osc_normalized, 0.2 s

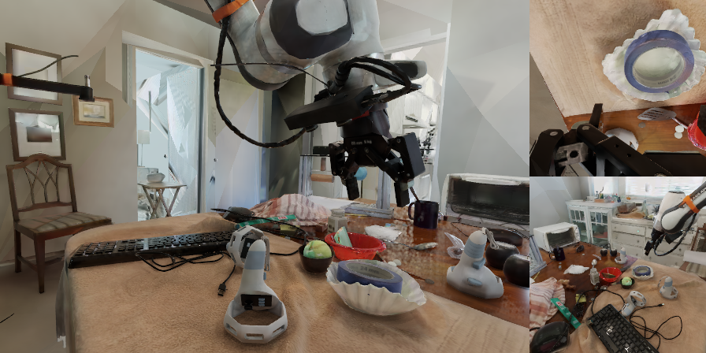R 593 -194 194, 26 -12 -96, 22 97 -7, 88. Camera 172 -384 267, 67 74 -9, 74 -67 3

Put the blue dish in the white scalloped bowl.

[0.000, 0.000, 0.000, 0.000, 0.000, 0.000, -1.00]
